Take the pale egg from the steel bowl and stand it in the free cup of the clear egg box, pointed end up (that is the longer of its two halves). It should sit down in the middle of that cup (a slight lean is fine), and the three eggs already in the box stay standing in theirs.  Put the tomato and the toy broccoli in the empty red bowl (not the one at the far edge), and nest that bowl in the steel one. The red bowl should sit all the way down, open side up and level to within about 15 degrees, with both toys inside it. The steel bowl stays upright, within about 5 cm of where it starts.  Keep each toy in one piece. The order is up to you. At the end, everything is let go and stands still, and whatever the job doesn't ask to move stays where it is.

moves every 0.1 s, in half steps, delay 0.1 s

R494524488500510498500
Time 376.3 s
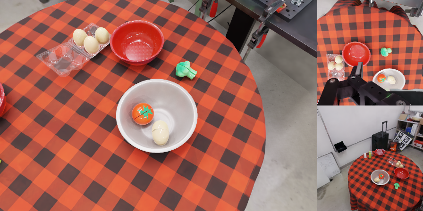C563 R533534392494600494582502442088e632461468

R486548476500520498500
R478590456500538496500
R474624440500552494500
R472648432500562492500
R470658432502568490500
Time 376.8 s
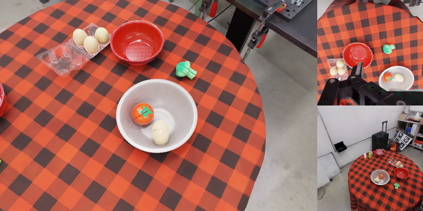C563 R530549384493600493567500426088e624455460

R468662434504570490495
R464662434504570490495
R464662430504570490494
R464664428502570490500
R460664424502570490500
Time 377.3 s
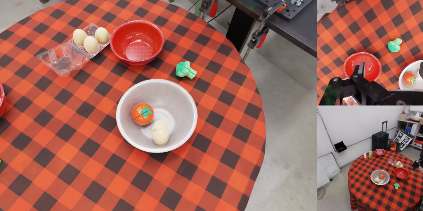C563 R526578372495600496530498405081e601445436

R458664420502572490500
R456666418502572490500
R454668418504570490500
R456670420504568492495
R456670418504566492495
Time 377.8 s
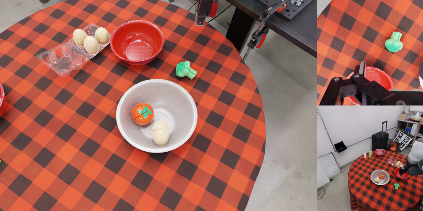C563 R521606360498600498485498401080e572451411

R464652436504550496500
R470632454504534498500
R480588476502518500500
R488548492502510500500
R490518498502506502500
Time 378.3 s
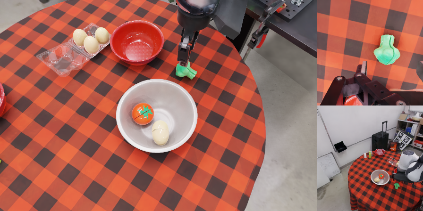C563 R518628352501600500465500406076e555465394

R492500498
R492496496
R494496496
R496496498
R496496498
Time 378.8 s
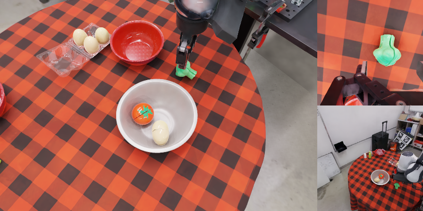C563 R518628352500600500464500407076e554466392

R496496498
R498496498
hold
hold
hold
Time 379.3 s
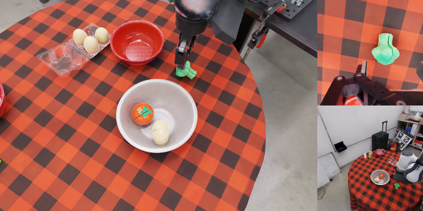C563 R517628352500600500463500407076e554468391

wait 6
R498522500
R496546498
R496580498
R496608496
R494612492
R494606492
R494578492
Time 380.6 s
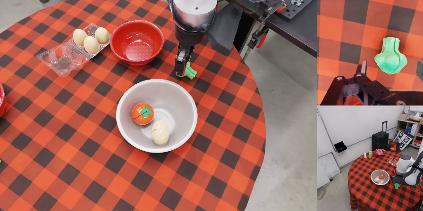C563 R518640353501600502463502407076e550474387

R494550492
R494530494
R496518494
R496514496
R498514496
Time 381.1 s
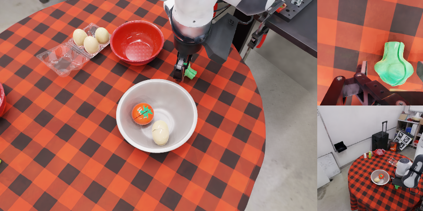C563 R517645353501600502464502407076e548479384

R498516496496500500460
R498516498496500500460
R498516498496500500460
R500516498496500500460
R500514498496500500460
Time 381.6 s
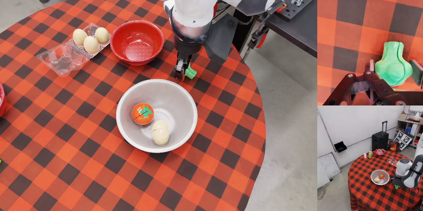C563 R517645353500600501464502407055e548479384

R500514500498500500460
R502486500498500500460
R502458500
R496408504498504500490
R490360510498510498490
R452362538500540498490
